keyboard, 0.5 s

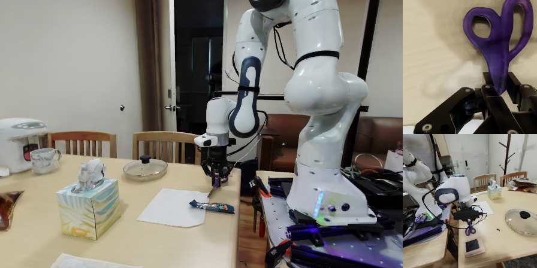R 65 387 769, 0 100 0, 94 0 -35, 23. Camera 408, 0 23 97, 100 -1 0

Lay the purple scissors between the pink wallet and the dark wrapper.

> d1 s1 x23
